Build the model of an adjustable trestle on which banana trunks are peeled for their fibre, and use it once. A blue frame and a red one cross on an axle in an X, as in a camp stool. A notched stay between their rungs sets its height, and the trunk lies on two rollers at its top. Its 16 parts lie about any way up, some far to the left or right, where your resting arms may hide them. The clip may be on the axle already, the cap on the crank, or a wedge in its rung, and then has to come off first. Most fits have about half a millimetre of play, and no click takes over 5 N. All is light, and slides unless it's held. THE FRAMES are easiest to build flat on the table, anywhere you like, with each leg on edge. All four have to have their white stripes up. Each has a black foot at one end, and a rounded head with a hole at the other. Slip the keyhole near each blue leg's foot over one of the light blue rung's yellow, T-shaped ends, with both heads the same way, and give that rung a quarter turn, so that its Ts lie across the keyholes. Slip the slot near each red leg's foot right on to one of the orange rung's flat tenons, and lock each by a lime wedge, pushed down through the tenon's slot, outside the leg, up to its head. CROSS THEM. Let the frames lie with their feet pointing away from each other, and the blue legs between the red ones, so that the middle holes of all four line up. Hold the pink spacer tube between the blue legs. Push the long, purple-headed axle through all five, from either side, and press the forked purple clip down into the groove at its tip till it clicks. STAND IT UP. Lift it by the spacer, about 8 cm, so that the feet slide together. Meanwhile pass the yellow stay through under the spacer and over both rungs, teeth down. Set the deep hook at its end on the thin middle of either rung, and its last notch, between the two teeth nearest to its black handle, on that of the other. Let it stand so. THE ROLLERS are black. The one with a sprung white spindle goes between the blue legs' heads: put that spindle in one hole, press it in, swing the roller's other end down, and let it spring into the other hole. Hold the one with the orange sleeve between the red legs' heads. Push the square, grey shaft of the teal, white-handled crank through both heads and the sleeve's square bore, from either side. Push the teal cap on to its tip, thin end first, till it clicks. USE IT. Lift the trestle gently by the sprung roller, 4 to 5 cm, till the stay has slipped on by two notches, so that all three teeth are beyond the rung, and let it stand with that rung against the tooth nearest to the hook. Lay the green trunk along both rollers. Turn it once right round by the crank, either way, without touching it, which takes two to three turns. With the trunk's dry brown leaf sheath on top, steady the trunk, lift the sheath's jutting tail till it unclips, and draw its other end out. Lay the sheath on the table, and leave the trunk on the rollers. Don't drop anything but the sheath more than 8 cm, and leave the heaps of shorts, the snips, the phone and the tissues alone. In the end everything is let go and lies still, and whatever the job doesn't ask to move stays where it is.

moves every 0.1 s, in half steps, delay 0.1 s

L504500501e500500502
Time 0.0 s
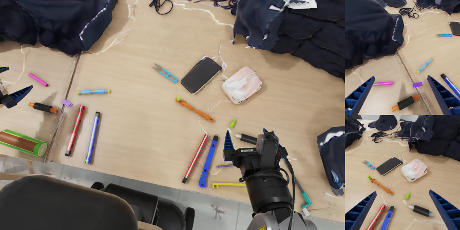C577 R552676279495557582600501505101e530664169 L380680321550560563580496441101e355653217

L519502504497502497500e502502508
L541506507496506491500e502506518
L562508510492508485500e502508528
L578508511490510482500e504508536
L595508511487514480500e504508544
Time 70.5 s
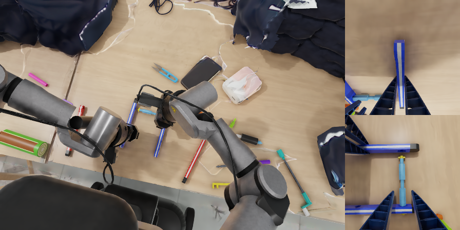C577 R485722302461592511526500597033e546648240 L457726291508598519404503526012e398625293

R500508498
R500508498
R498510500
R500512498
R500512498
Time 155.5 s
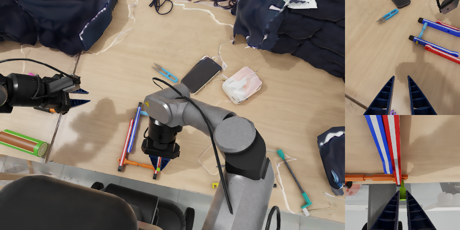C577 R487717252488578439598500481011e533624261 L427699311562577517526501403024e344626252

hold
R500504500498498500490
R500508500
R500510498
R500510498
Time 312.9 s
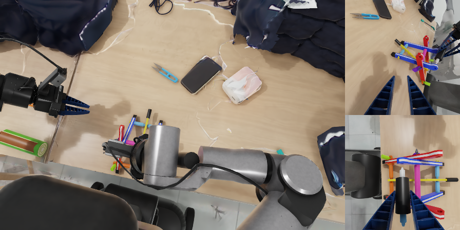C577 R472695262469595506520500598027e557630244 L430695299584553489525444421023e349639250

hold
L504506493504504501500e500502500
L518520471517514502500e498500492
L538536442531526503500e494500485
L550540416541536501500e491498478
L563530399546542495500e490496476
L567516390547542489500e488496474
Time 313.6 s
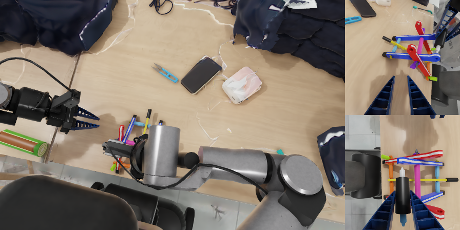C577 R472695262469595506520500598027e557630244 L441702284581557486502473404023e347638246

L564498395544536486500e488494474
L551488412534528486500e491494478
L534486443520518489500e495496487
L513494476507506496500e497498495
L501500494
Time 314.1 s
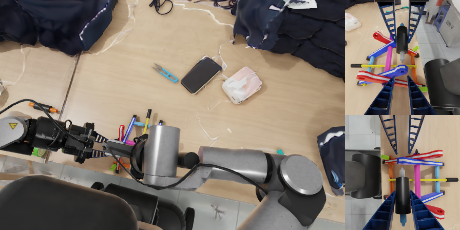C577 R472695262469595506520500598027e557630244 L452700266583553483480500402023e346638242

hold
hold
hold
L502502500500500500485
L506502499500500500485
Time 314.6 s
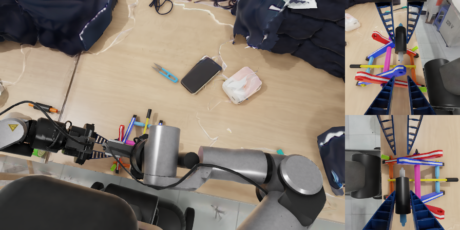C577 R472695262469595506520500598027e557630244 L452700266583553483480500402015e346638242

L510500500500500498493
L514498499
L514498499
L510498500
L508498500
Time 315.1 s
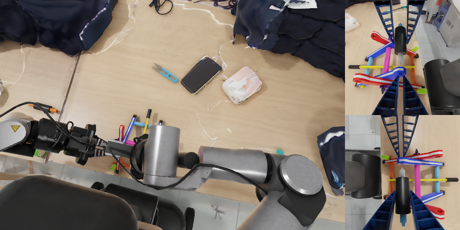C577 R472695262469595506520500598027e557630244 L453701266583553483480500402007e346638242

L506498501
L506496501
L504498499
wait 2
R496502501500500502490
R490504502501500506490
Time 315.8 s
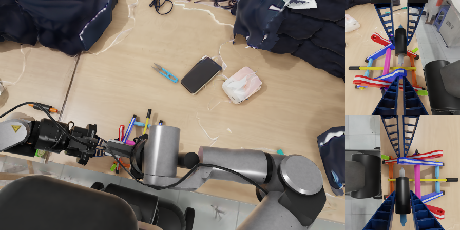C577 R472695262468595506520500598027e557629243 L454700266583553483480500402007e346639242

R490508502502500508490
R492510502502500508490e512486497
R495510503502500508490e512482497
R496508507501500506490
R495508505502500510490
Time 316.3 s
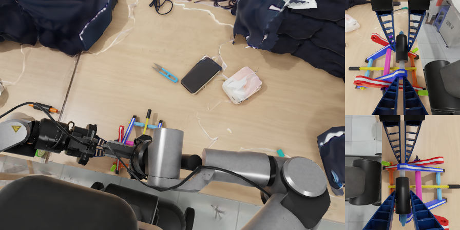C577 R469697262461592507519500598027e559629241 L454700266583553483480500402007e346639242

R495510503503502512490
R500508502501502506490
R502506500502500508490
R502506501503500514490
R504508501502502516490
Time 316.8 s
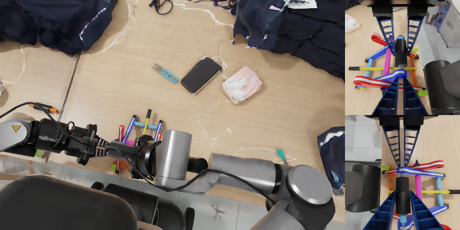C577 R467698263453588509519500598027e562630237 L454700266583553483480500402007e346639242

R504506501501502514490
R504506501501502512490
R504504501502502508490
R504504501502502508490
R502504501502500508490
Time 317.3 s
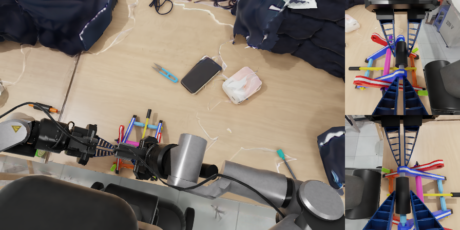C577 R467699263443581511519500598027e566631230 L454700266583553483480500402007e346639242

R504506501500502508490
R504506501500502508490
R506504501
R509504502
R509502502
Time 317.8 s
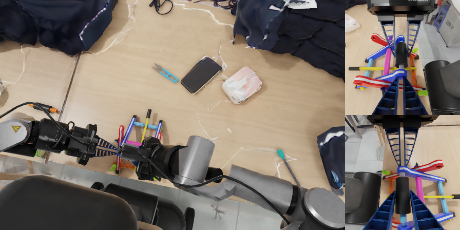C577 R468700263438578512519500598027e568631226 L454700266583553483480500402007e346639242

R511502502
R510502500500500498490
R510500500499500494490
R510498500500500492490
R508498500500500492490
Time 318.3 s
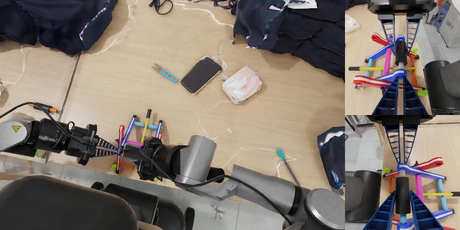C577 R470700262440579512520500598027e569630226 L454700266583552483480500402007e346639242

R506498501
R506500501500500502490
R505500503
R505502503
R505502503
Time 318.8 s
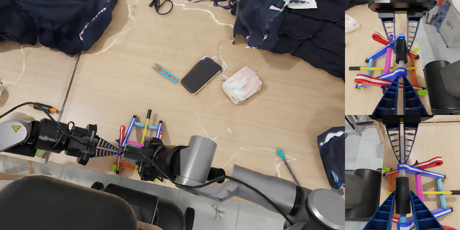C577 R470700262440579511519500598027e569629226 L454700266583552483480500402007e346639242

R505502503
R505502503
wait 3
R500500502500500498516
R500500500500500498516
R500498500502500500513
R498498499
R497498497
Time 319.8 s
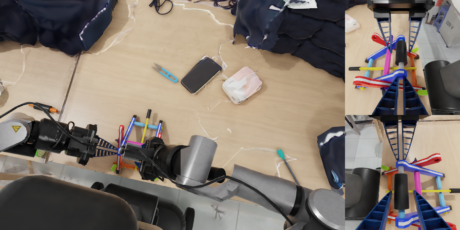C577 R471700263441580512520500598041e569629226 L454700266583552483480500402007e346639242

hold
hold
R498456500 L475470506
R500412500 L451440511
R500422508 L460462511
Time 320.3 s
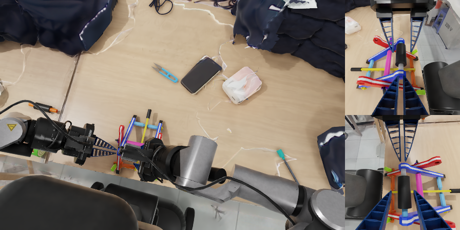C577 R470691262441580511520502598041e570626227 L450694267584551483480500402007e345636242

R502456508 L484492504
R502470501 L496502499
R502470501 L494502501
R501470504 L494502501
R500470502 L496502501
